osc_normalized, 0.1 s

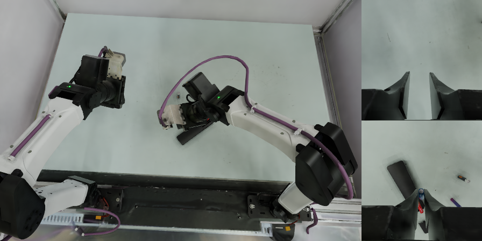R 264 5 86, 4 52 -85, 92 31 23, 9. L 313 240 126, 57 -12 -81, -20 -98 0, 33. Camera -27 21 821, 36 1 -93, 5 -100 1

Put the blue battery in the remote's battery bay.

[0.017, -0.032, -0.012, -0.142, -0.006, 0.105, 1.00, 0.000, 0.000, 0.000, 0.000, 0.000, 0.000, 0.26]
